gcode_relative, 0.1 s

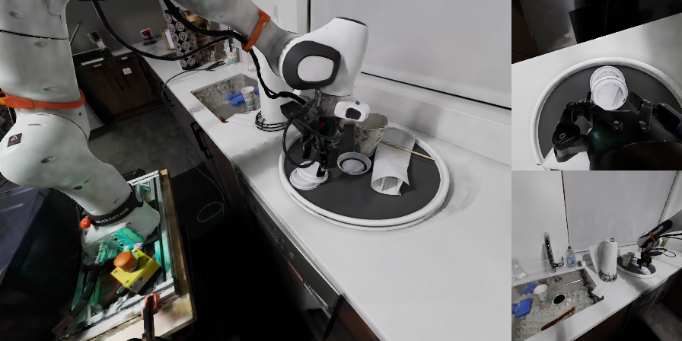R 539 -148 52, -24 -2 -97, 16 99 -6, 88. Camera 266 -511 477, 20 71 -68, 90 -41 -15

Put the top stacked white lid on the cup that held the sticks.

G91 G1 X-0.3 Y0.1 Z-0.3
